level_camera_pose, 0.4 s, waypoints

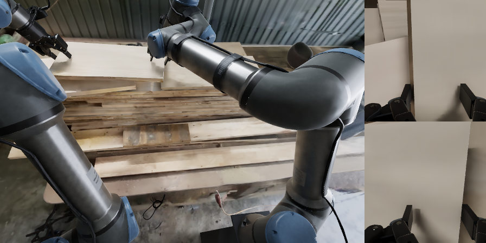R -65 514 688, -34 93 15, 94 33 10, 62. L -484 521 671, 33 93 18, 94 -33 -2, 62. Camera 849, 7 82 57, 100 -9 0
R484628422466593515594533510062 L379630418533593518594467498062

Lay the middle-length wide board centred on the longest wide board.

R489627422465592516594534510062 L388629419534592517594466497062
